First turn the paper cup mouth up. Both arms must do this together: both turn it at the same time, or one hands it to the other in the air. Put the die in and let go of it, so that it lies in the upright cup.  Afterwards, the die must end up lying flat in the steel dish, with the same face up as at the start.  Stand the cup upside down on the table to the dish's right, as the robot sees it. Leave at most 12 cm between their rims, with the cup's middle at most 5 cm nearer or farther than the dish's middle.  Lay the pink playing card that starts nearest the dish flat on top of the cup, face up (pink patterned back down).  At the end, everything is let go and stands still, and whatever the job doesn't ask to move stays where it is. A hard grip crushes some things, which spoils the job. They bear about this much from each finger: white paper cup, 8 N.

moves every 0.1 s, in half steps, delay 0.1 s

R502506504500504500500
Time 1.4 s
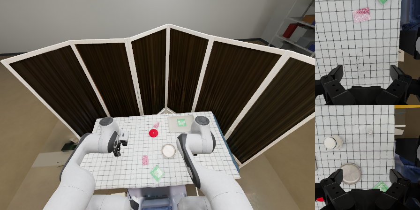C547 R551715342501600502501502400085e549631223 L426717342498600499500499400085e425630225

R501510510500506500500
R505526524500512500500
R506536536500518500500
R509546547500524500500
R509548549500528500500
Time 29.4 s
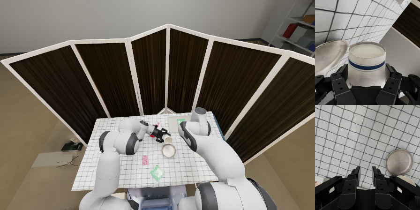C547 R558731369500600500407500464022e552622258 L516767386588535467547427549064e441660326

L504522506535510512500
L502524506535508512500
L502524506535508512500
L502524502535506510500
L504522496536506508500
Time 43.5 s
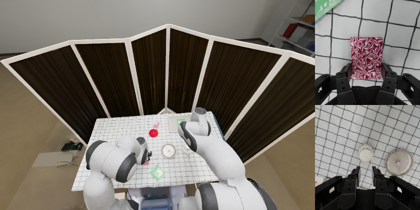C547 R558731368500600499406499465025e551623260 L461790352500600500402500481051e445633293

R478528507484506497506 L498472500496498496490
R469538510478510497500 L504456502493496490490
R461546514472512496500 L504448504487492479490
R457548514470514498500 L504450504484490473490
R453550513468516498500 L506452504482490467490
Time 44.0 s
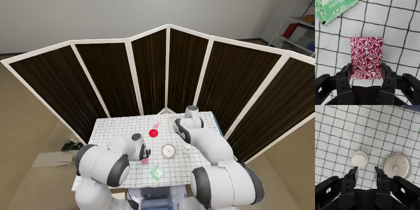C547 R549741369502598478403496474031e550625276 L460781352513599492404510474051e438629288

R455550513468516496500 L510450507482490467490
R455550515468514496500 L508452506482490465490
R453548515468514498500 L508452506482490467490
R455550513468514498500 L506452508482490467490
R457550514468514498500 L508450508482490467490
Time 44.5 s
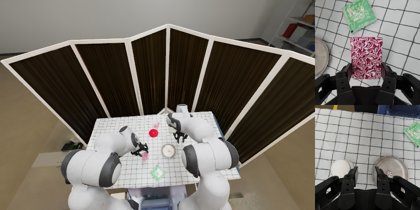C547 R538755371500587450401494490031e546636301 L461768353542588479414532461052e431627286

R457552514470514498500 L508450508482490465490
R457554514472514498500 L506452508482490467490
R459554514472512496500 L505454510482488467490
R459554512472512496500 L505452510482488467490
R459554514472514498500 L504452508482490467490
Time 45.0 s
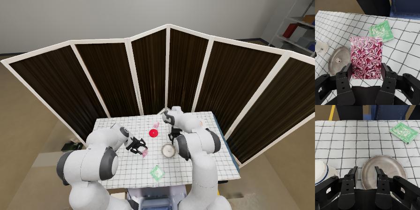C547 R528768373496572431400496502031e543652320 L463757355567569471429546446052e427628288

R459554514472514498500 L503452510482490467490
R463548514474512498500 L505450512482488467490
R463544514478510499500 L505450510484488467490
R475528511484508499500 L503450510484490467490
R484518507490506501500 L503450510482490467490
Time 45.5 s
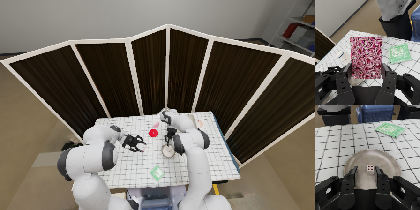C547 R519782375489554417401500514031e541675334 L463743356588537470453553429052e424631296

R492504506 L503452512482488467490
R496500502 L503450512482488467490
L503448510482488469490
Re488502499 L501450512482488469490
Re486504499 L501450512484488467490
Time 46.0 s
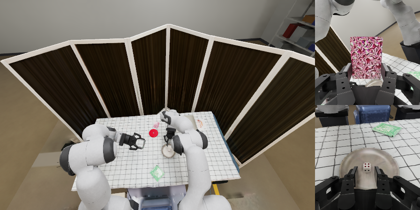C547 R518783376487553416401500515031e541680336 L464730358597505477477549416052e421635302

L503450510484488467490
L503450512482488467490
L503452510484488469490
L502472508491492481490
L502476506493494486490
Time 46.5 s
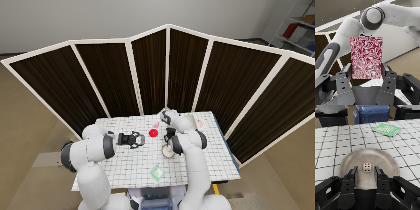C547 R518783376487553416401500515031e540680335 L464720360597478487497540408052e419637305

L502470508491494483490
L500472506491492481490
L500482506493494486490
Re486504499 L500486506496496492490
Re484504499 L500486506498496494490
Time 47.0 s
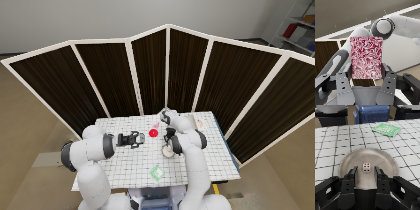C547 R518783376487553416401500515031e539680335 L464714361593465494506532405052e418638306

L500484504496496492490
L502480504495496490490
R504500502 L502484504497496490490
L500486504498496494490
L498490504498498496490
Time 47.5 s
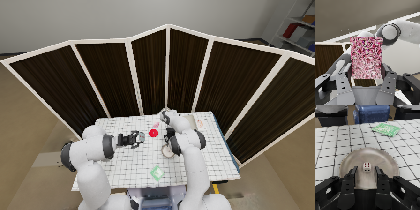C547 R518783376487553416401500516031e538680335 L464711361591459497510528405052e418638306

L500492504
L500494502
L500496502
L500496502
L502496502
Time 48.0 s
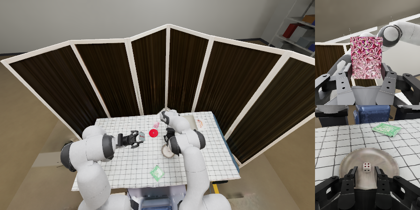C547 R518783376487553416401500515031e537680335 L464711362591458498511527404052e417638306

hold
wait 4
R500504496
R498506492
R497514484
R495516480
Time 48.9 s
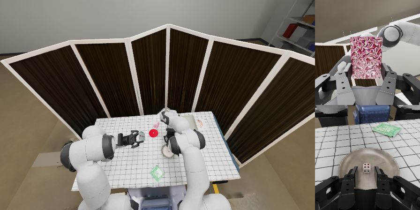C547 R517784374487552416401500515031e537680335 L464710362591458498511528405051e417638306

R497512480
R499506490
R500504492
R499506490
R497508486
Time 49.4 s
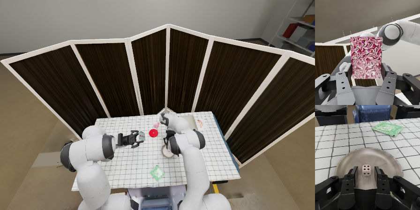C547 R517787371487552416401500515031e536678334 L464710362591458498511528405051e417638306

R497508490
R498504494
R500502496e490498497
Re490498497
hold
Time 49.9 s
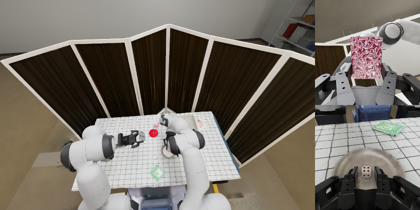C547 R517788369487553416401500515031e535678334 L464710362591458498511528405051e417638306

R498500496500498500475
R500502496500500500475
R500502498500500498478
R500502500500500498488
R500502500500498500490
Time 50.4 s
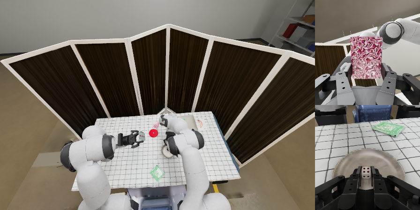C547 R516788369487552416401500515016e535677334 L464710362591458498511528405051e417638306

R500502500500498500490
R500502500500500500490
hold
R500498500504498502490
R500494500508496502490
R500488500516490507490
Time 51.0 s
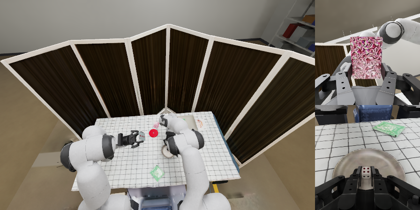C547 R517788369488554417401499513016e534674332 L464710362591458498511528405051e417638306

R500480496521486511490
R500480492525484511490
R502484492529482514490
R502492492529480516490
R502496492529482516490
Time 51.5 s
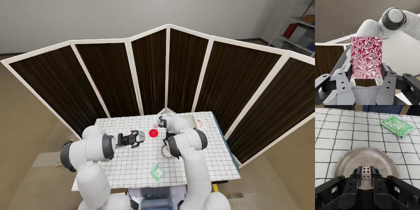C547 R516784369492570429401487498016e534661325 L464710362591458498511528405051e417638306

R502496492529482514490
R502494492531480514490
R500494492531480514490
R502494492531482516490
R504496492529482516490
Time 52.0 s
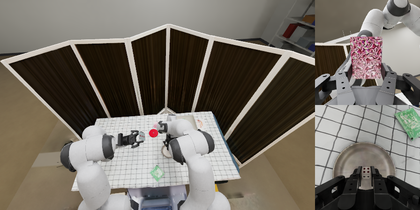C547 R517784369493586450406477474016e535647314 L464710362591458498511528405051e417638306

R500494492529482516490
R498496494529482516490
R500498494529482516490
R502500494529482516490
R502502494531482516490
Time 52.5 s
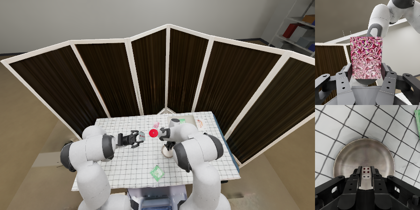C547 R517783369486596476417475449016e539638304 L464710362591458498511528405051e417638306

R500502494531482518490
R500502492529482518490
R502502496529482516490
R500502496531482516490
R498502494531480516490
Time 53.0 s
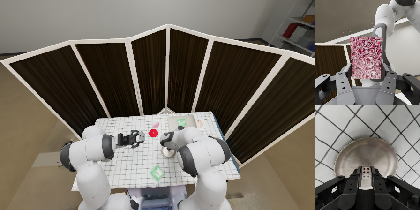C547 R517784368474597500432482429016e544634300 L464710362591458498511528405051e417638306

R500502494529480518490
R500502500529482518490
R500504502525486515490
R498506500520490509490
R498506500520490509490
